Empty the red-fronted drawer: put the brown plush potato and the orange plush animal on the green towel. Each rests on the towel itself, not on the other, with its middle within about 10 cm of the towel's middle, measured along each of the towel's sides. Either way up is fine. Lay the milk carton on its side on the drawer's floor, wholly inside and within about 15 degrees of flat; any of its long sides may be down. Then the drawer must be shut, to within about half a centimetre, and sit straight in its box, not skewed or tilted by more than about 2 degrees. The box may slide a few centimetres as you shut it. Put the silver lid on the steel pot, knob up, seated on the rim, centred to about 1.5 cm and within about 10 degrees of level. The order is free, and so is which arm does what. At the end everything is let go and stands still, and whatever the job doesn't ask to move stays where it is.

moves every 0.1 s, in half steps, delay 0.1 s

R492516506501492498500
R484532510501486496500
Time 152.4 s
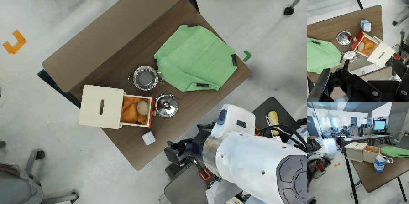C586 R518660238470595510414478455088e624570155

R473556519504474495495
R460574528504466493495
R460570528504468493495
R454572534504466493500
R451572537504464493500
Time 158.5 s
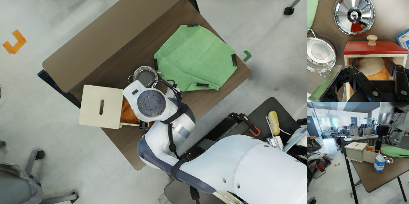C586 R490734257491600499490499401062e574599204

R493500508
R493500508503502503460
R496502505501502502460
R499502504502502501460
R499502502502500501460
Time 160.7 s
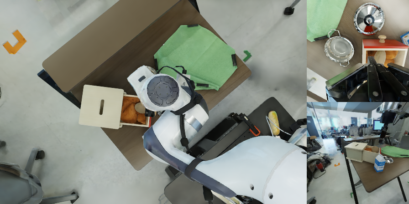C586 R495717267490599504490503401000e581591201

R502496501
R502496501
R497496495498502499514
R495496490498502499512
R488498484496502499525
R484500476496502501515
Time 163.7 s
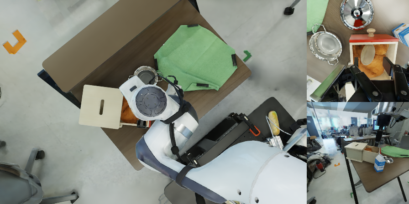C586 R489721259490600501488500401055e577594201

R498520499
R498522501
R495522503
R494522505
R492520506
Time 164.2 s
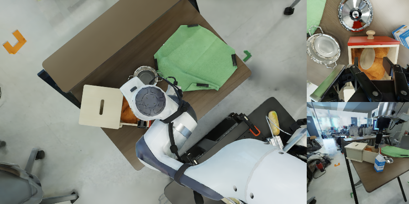C586 R489725258491600500488499401055e576595202

R492520506
R494520506
R494520505
R494522505
R494522505
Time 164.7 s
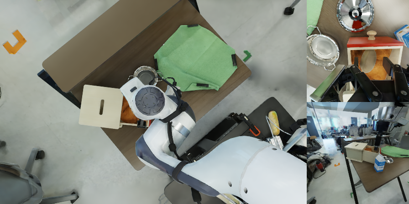C586 R489729258491600500488499401055e575597203

R494522505
R494522505
R494520506
R494520506
R496516507
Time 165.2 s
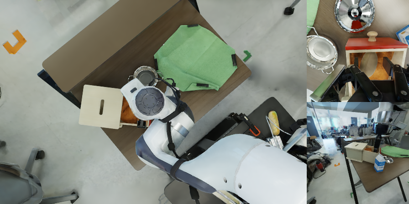C586 R488733258491600499488498401055e574599204

R496510507
R498506508
R498502508
R498502506
R498502506504498501460
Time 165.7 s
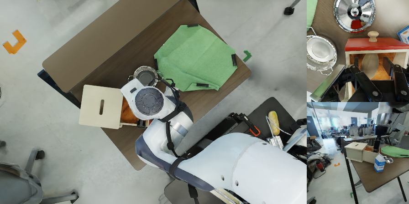C586 R488734258490600499488498401055e573600204

R501502504504498501460
R503502505502498501460
R505502504502498499460
R506500502502498499469
R504500501501498498475
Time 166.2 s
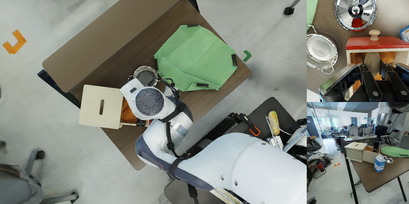C586 R487734259490599500488499401025e573600204

R504500499500498500475
R504500499500500500475
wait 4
R504470499
R506440500
R509410499
R516388496
R542392507
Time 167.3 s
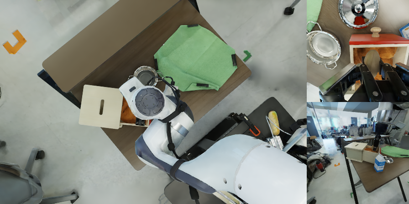C586 R487727261489599503488501401025e575597203

R563406519495500494490
R582444533494498494490
R588476542494498494490
R579498537493498496490
R575510536493498496490
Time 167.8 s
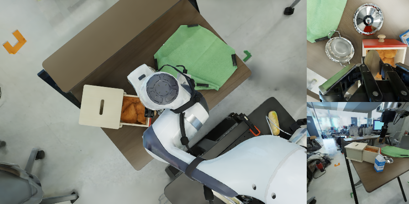C586 R498717269491600503488502401025e582591201

R572512537493498496490
R563508534495500496490
R564508538495500496490
R564510543494500498490
R559510539494498498490
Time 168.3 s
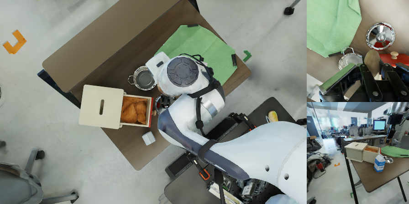C586 R511720278494600503487502401025e586591205

R562512544494498498490
R563516547494498498490
R554516542492498498490
R557516545492500498490
R556516551494500498490
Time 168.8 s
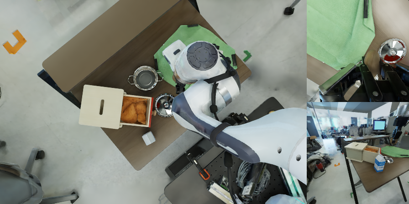C586 R525722288496600503488502401025e589592208

R550514549494498498490
R551514553494498498490
R554516556494498498490
R549514553492498498490
R551522553492500498490
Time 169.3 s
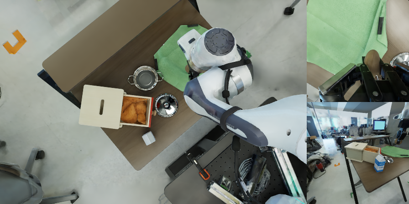C586 R537725297498600503488502401025e591594212

R552528556492500498490
R542528548494498498490
R542538548494498498490
R542548548494498498490
R529542540
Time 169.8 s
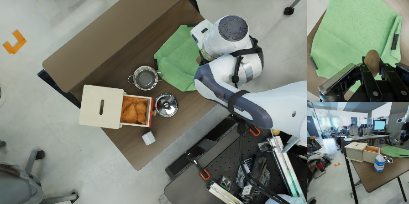C586 R548731305500600501487501401025e593599218

R526548539
R520548536
R517546534
R510536530
R504532528
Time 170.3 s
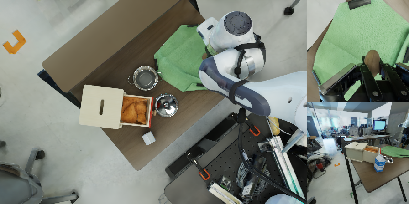C586 R554740310502600500487500401024e594604223

R501528525
R499526523
R499524523
R500522521
R500520521
